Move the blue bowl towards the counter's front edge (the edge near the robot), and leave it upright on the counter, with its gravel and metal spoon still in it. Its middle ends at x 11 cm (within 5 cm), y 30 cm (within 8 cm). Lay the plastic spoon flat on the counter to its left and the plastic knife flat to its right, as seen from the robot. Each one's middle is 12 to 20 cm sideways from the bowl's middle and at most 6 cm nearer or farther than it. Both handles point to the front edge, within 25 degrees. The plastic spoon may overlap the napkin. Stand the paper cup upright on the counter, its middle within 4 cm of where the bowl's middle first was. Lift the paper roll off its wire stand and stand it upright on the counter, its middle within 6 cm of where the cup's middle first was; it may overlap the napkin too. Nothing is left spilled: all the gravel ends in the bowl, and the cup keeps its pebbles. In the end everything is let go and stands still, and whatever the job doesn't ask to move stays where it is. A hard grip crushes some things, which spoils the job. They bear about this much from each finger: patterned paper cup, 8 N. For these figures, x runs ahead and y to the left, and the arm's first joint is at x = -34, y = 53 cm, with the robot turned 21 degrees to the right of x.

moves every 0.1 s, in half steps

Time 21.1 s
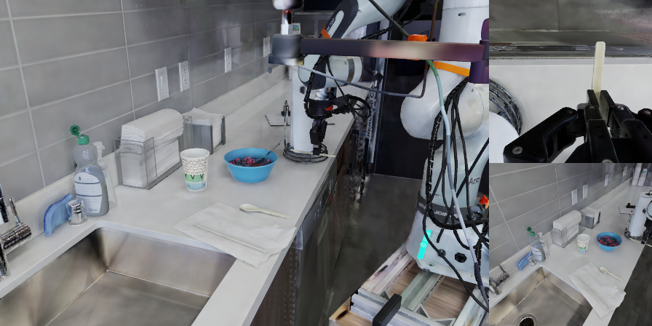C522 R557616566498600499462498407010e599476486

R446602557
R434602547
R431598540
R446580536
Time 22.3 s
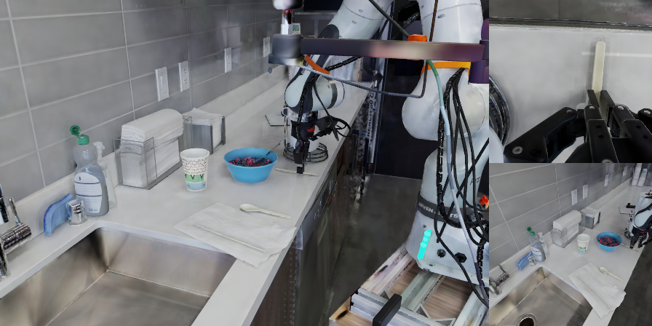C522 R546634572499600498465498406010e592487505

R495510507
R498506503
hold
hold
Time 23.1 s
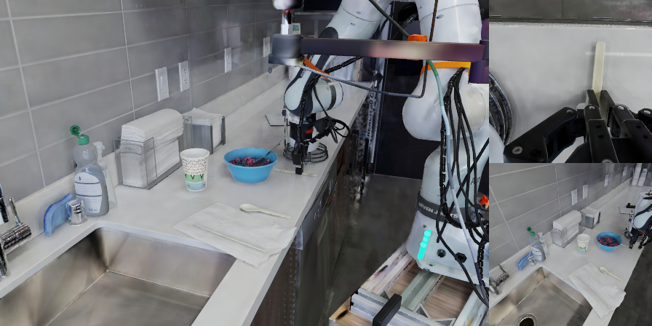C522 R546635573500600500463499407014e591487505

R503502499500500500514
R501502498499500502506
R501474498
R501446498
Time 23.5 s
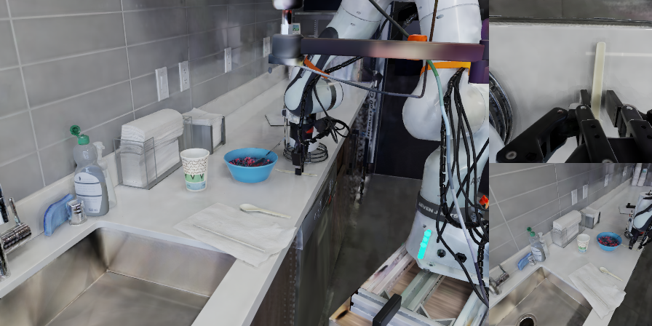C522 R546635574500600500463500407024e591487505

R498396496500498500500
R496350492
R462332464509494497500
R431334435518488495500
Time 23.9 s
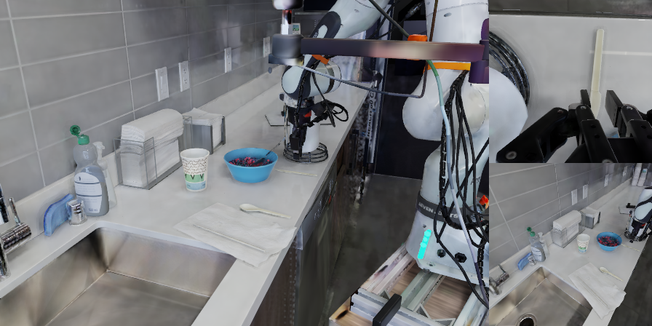C522 R542620576500600504465503406024e593482497

R399366404527484492500
R385400382534482489500
R379442373535482488500
R378472377537484489500
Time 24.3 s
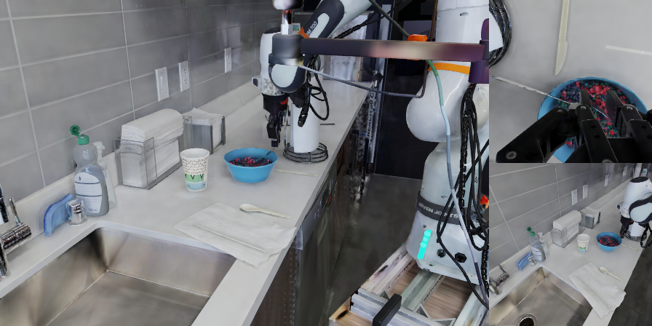C522 R522606561504598520475521405024e591476483

R384506391533486491500
R387528403529488493500
R407534426522492496500
R423536447516494494500
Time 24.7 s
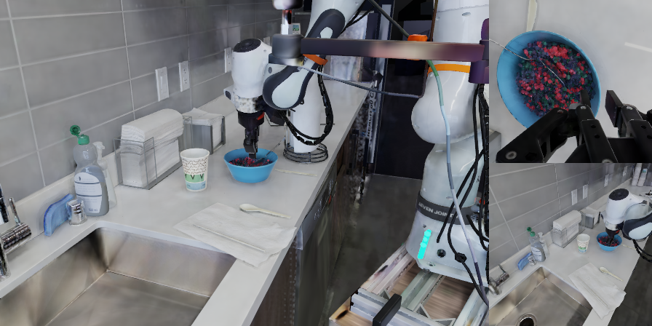C522 R505609546505593535483536408024e586477481

R451522476509498497500
R475508495505500496500
R491498506
R502490508
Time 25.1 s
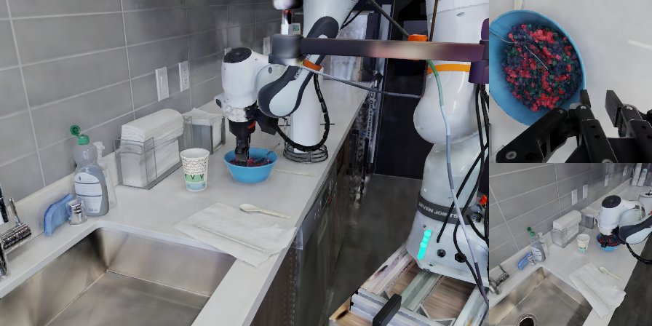C522 R500612543505593537484538409024e582479483

R503490507
R504490505
R503492502
R503494499
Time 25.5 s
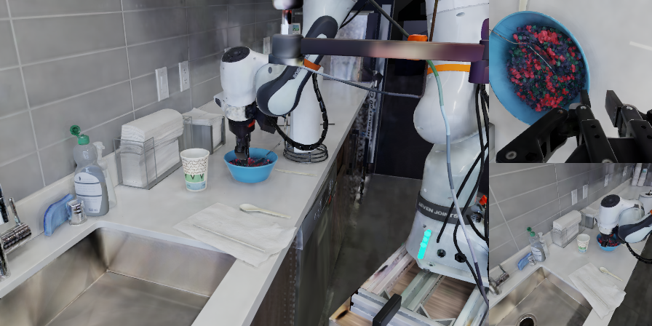C522 R501611544506592538484539409024e582479483

R502496497
R502496497
hold
R502496501
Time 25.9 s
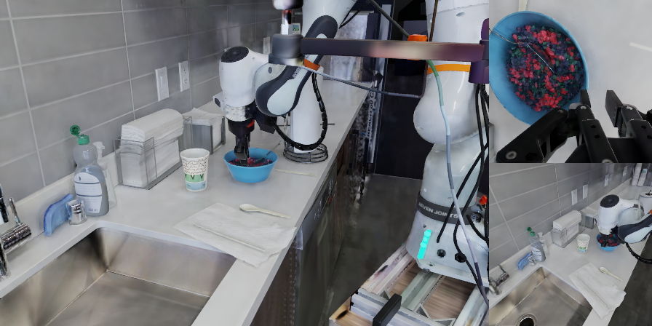C522 R500611544507592538484539409024e582479483

R503496502
R503496502
hold
hold
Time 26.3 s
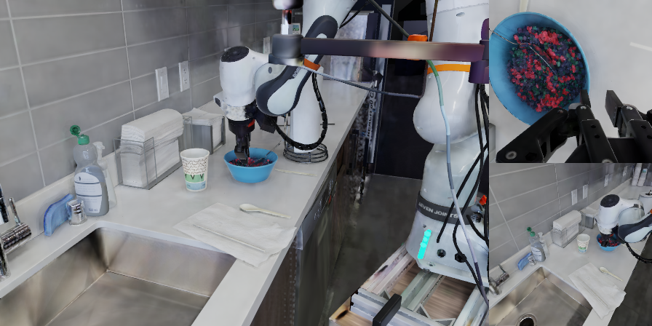C522 R501611544507592538484539409024e582479483

hold
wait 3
R504502498
R504502498
R504520505
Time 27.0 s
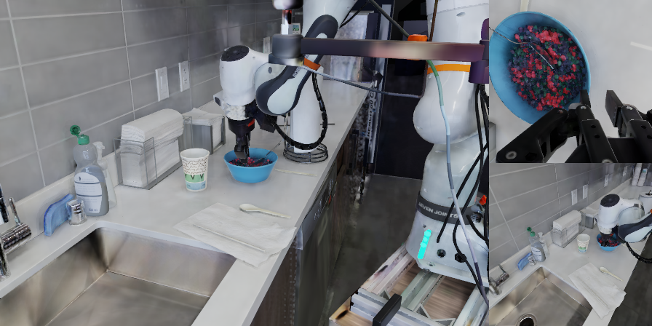C522 R501611544507592539484539409024e582479483

R504538515
R503562527
R501584534
R495592535
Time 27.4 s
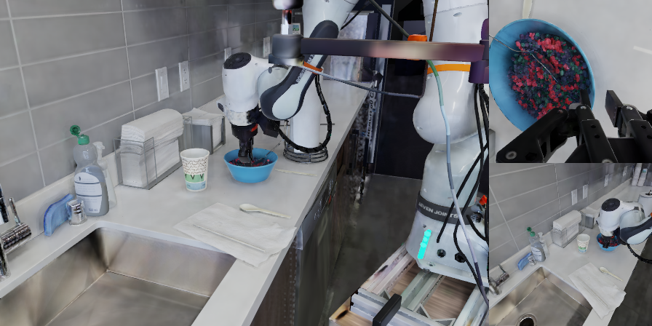C522 R504616547508591540485541410024e581481486

R489592534
R482576529
R477560526
R476542517
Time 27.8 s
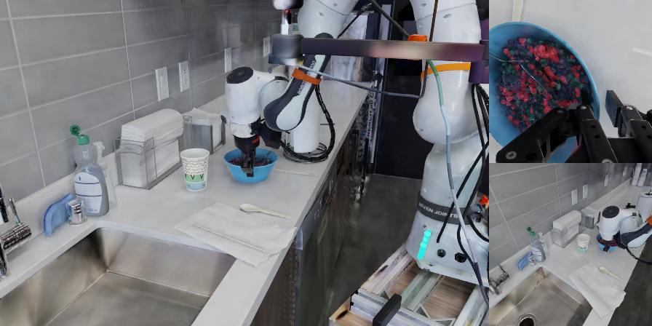C522 R505625550509592539485540409024e577485491

R476528513
R477520509
R480516508
R480516508
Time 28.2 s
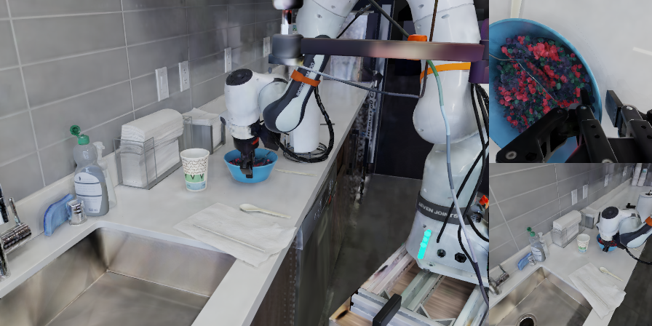C522 R504626551508592539485539409024e576486493

R481518506
R484516506501500503476
R488514504501500503476
R492508502500500500480
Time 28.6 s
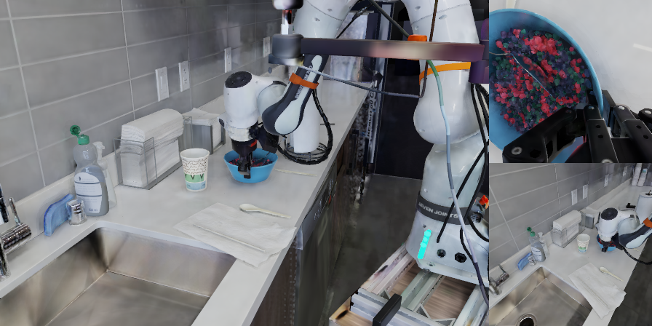C522 R502628552507592539484539409008e575487494

R497502501500500500489
R501500496
R501500496
R501488496
R501474496
R501464496
R501452496
R501452496
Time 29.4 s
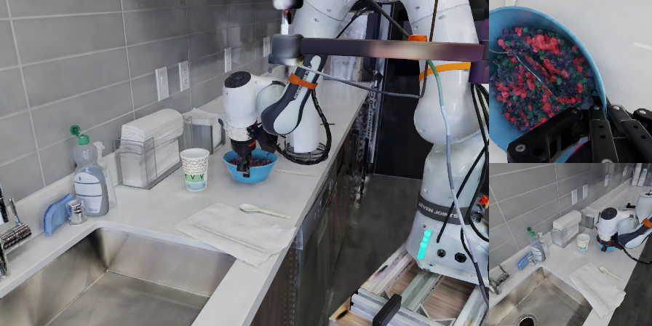C522 R502628552506592538483539409003e575487494

R502454497
R506456499
R509458501
R509458501
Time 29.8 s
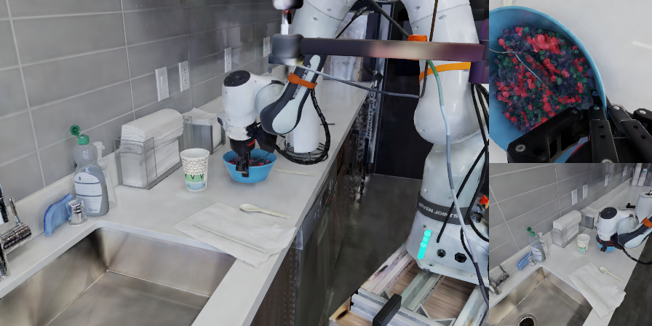C522 R501627551506592538483538409003e575487493

R509458501
R511460502
R511464505
R514474505
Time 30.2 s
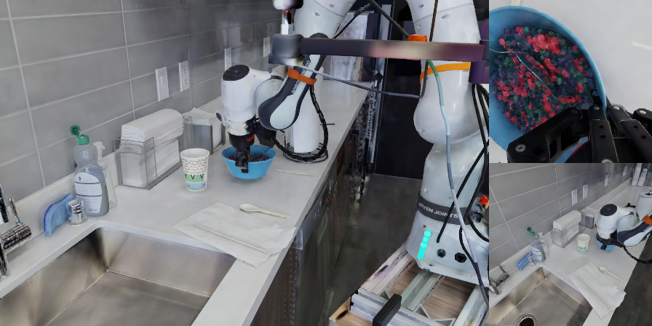C522 R501623551506592538484539409003e576485492

R512486504
R507498500
R501506498
R496508499
